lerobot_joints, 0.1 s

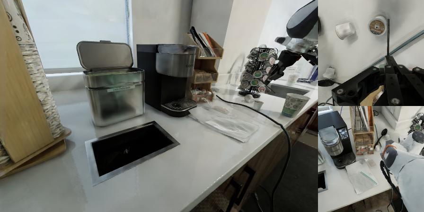R joints -45 -1 8 -132 15 151 -78, 487 -343 170, 35 -10 -93, -44 86 -25, 2. Camera 265 495 316, 74 -52 -42, -56 -83 4
{"j1.pos": -44.8, "j2.pos": -0.5, "j3.pos": 8.4, "j4.pos": -131.6, "j5.pos": 15.0, "j6.pos": 150.7, "j7.pos": -78.0, "grip.pos": 2}

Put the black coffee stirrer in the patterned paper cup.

{"j1.pos": -46.0, "j2.pos": -5.9, "j3.pos": 5.2, "j4.pos": -135.4, "j5.pos": 28.9, "j6.pos": 152.0, "j7.pos": -83.9, "grip.pos": 0}
